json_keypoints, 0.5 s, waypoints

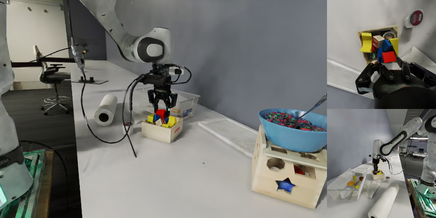R 561 83 79, 3 0 -100, -51 86 -2, 59. Camera 213 -620 362, 43 85 -32, 90 -44 4
{"arm": {"points": [557.6, 83.7, 199.0, 581.2, 49.1, 79.7, 540.6, 117.2, 78.3]}}

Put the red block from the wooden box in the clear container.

{"arm": {"points": [558.6, 82.1, 194.0, 584.1, 48.7, 75.0, 543.1, 115.7, 73.3]}}
